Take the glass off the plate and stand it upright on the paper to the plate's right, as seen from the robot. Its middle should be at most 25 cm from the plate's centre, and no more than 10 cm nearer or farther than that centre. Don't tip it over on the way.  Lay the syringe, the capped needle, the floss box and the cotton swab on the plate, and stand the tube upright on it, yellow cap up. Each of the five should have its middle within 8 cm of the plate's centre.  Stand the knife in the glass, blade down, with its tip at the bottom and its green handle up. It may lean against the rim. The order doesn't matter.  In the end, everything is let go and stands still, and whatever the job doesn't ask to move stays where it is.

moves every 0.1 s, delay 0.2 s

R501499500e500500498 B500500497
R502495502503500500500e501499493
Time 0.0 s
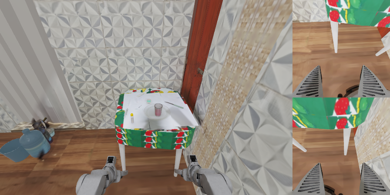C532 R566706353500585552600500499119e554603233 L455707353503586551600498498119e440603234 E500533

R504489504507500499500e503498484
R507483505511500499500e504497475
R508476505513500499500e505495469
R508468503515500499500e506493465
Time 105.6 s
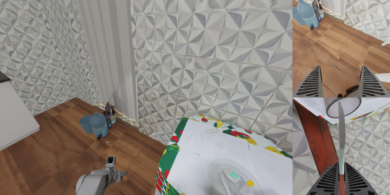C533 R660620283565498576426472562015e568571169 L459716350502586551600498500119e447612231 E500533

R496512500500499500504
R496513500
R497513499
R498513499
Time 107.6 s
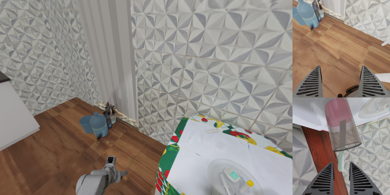C533 R656636283564497577426472561048e565582177 L459716350502586551600498500119e447612231 E500533

hold
R497497496
R494493493
R492491491
R492489490e489490495
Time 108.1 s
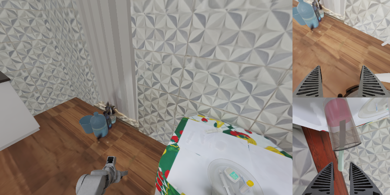C533 R655635282564498577426472561048e563580176 L459716350502586551600498500119e447612231 E500533

R493488490e489490495
R493489490
R492490490
R491490490
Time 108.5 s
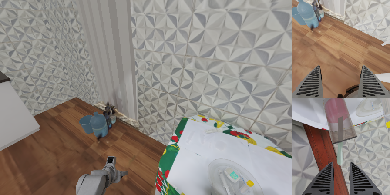C533 R652631278564498576426472561048e561576173 L459716350502586551600498500119e447612231 E500533

R494492494
R497495498
R499496500
R499497500
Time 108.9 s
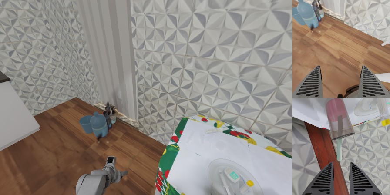C533 R651630276564499577426472561048e559573172 L459716350502586551600498500119e447612231 E500533

R499498500
R499498500
hold
hold
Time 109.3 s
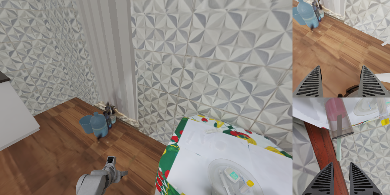C533 R650629276564498577426472561048e559573172 L459716350502586551600498500119e447612231 E500533

hold
hold
hold
hold
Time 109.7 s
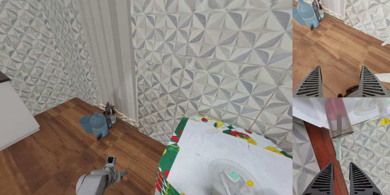C533 R650629276564498577426472561048e559573172 L459716350502586551600498500119e447612231 E500533

hold
hold
hold
hold
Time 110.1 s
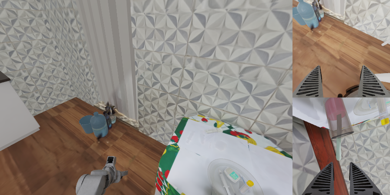C533 R650629276564498577426472561048e559573172 L459716350502586551600498500119e447612231 E500533

hold
hold
hold
hold
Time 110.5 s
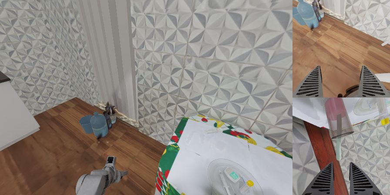C533 R650629276564498577426472561048e559573172 L459716350502586551600498500119e447612231 E500533

done
